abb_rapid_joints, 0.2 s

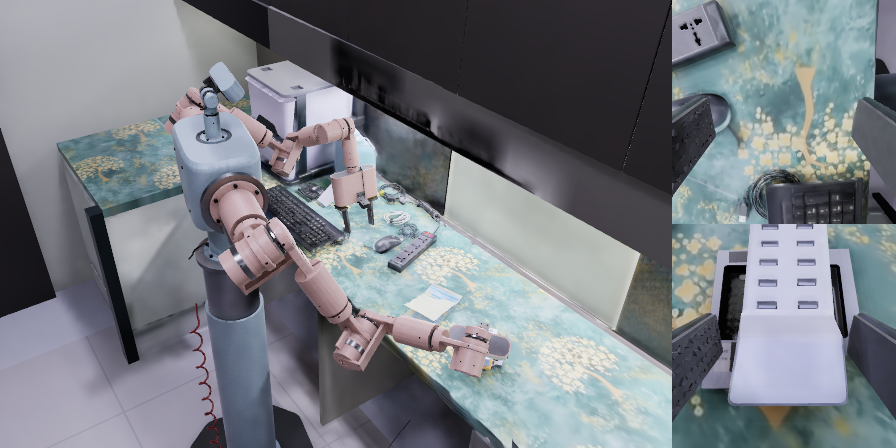R joints -62 78 144 -77 25 108 -92, 560 -482 54, 44 47 -77, 73 -69 0, 75. L joints -140 -99 150 -91 -45 105 4, 438 55 154, 4 -24 -97, -99 -17 0, 81. Camera -258 -1453 1292, 31 76 -56, 93 -38 0
T_ROB_R: MoveAbsJ [-62.3,77.8,144.1,-76.5,25.3,108.2,-92.4], vmax, fine, tool0;
T_ROB_R: g_MoveTo 75.4;
T_ROB_L: MoveAbsJ [-139.6,-99.0,149.6,-91.0,-44.7,104.9,3.9], vmax, fine, tool0;
T_ROB_L: g_MoveTo 80.5;

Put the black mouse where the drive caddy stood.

T_ROB_R: MoveAbsJ [-62.6,77.2,143.7,-76.6,25.8,108.2,-91.9], vmax, fine, tool0;
T_ROB_R: g_MoveTo 75.7;
T_ROB_L: MoveAbsJ [-139.4,-98.9,149.6,-91.3,-44.9,104.8,4.2], vmax, fine, tool0;
T_ROB_L: g_MoveTo 81.7;
